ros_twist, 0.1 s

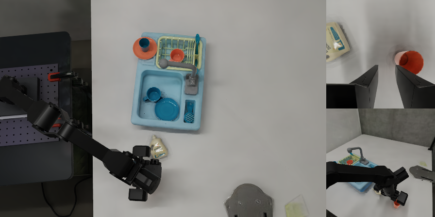R 452 -323 92, 25 -11 -96, -13 -99 8, 21. Camera 519 -348 1207, 1 24 -97, 100 -8 -1

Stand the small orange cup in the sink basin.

twist: {linear: {x: 0.000, y: 0.000, z: 0.000}, angular: {x: -0.02, y: -0.02, z: -0.02}}
gripper: {position: 0.020}
